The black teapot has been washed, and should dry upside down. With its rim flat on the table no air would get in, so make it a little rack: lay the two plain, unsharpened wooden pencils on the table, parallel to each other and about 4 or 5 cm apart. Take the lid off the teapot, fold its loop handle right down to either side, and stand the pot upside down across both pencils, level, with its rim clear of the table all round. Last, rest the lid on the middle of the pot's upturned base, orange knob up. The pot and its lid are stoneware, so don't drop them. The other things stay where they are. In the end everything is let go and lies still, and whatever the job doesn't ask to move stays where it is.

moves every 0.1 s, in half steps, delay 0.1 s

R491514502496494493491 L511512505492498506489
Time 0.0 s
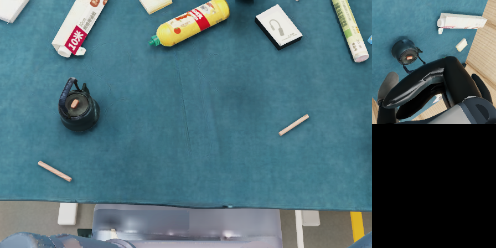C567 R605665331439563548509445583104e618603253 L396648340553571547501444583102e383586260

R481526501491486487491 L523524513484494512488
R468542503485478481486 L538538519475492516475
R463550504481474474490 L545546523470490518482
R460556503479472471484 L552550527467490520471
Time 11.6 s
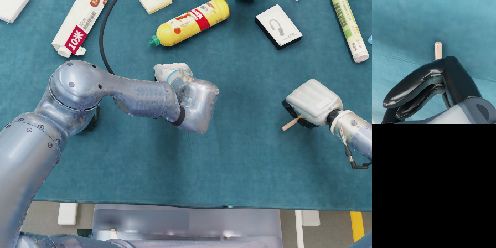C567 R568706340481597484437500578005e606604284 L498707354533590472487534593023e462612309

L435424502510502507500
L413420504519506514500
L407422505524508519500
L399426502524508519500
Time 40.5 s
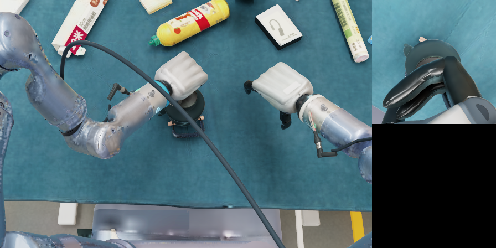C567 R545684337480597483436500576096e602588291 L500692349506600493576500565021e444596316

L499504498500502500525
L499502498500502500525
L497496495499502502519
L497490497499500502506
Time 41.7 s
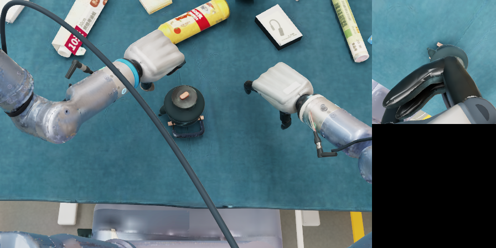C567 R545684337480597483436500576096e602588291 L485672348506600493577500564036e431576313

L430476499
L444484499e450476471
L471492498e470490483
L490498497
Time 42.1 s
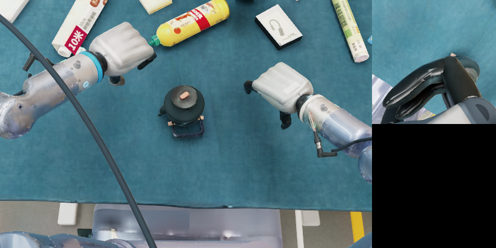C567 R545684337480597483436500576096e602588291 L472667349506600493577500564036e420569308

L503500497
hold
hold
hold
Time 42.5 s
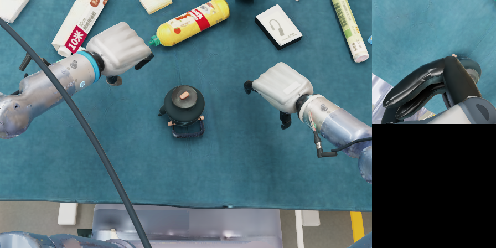C567 R545684337480597483436500576096e602588291 L471667349506600493577500564036e419569307

hold
hold
hold
hold
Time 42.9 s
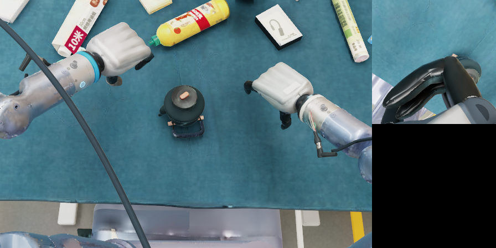C567 R545684337480597483436500576096e602588291 L471667348506600493577500564036e419569307

hold
hold
hold
hold
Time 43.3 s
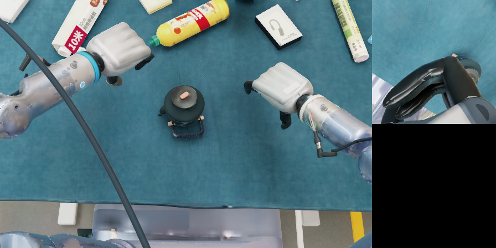C567 R545684337480597483436500576096e602588291 L471667348506600493577500564036e419569307

hold
hold
hold
hold
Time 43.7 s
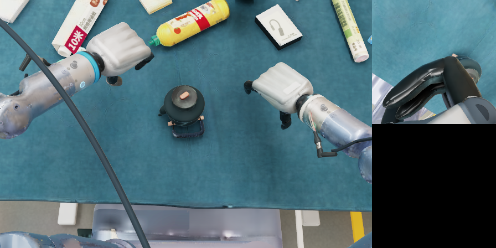C567 R545684337480597483436500576096e602588291 L471667348506600493577500564036e419569307

done
